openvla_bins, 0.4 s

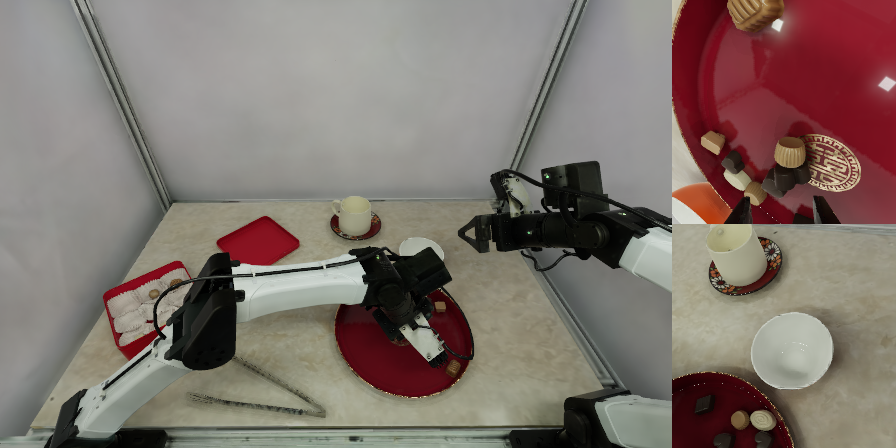R 295 14 649, -37 3 93, 92 -9 37, 90. L 158 208 676, 37 51 77, -80 60 -1, 32. Camera 666, -1 -77 -64

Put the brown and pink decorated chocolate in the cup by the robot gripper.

128 128 128 128 128 128 255 128 128 128 128 128 128 90
